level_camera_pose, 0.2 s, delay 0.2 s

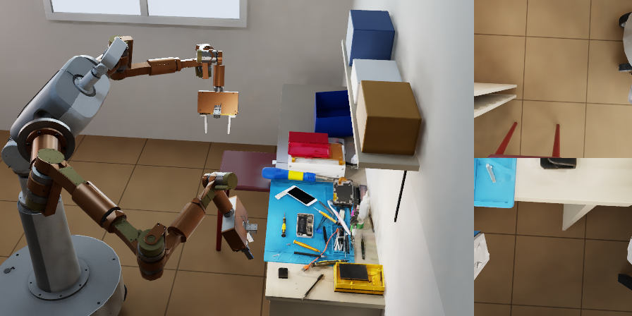R 41 1213 1277, 43 90 -2, -4 0 -100, 70. L -76 1130 1846, -3 91 -41, -100 -1 6, 79. Base. Camera 1325, 0 56 83, 100 0 0
R510803569543590498496500400070 L481782711497591459400499506079 B500500500

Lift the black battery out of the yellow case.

R510803569543590498496500400069 L482776710498590456400500504078
